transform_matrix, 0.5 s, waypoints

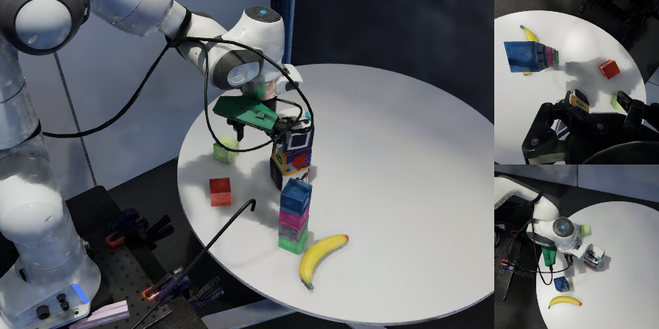R 496 -21 229, -1 1 -100, -43 90 1, 88. Camera -54 -715 1064, 42 56 -71, 80 -60 0
matrix: -0.903 -0.429 -0.005 0.496 -0.429 0.903 0.011 -0.021 0.000 0.012 -1.000 0.229; gripper: 0.088

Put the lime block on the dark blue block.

matrix: -0.929 -0.370 -0.005 0.501 -0.370 0.929 0.000 0.113 0.004 0.002 -1.000 0.143
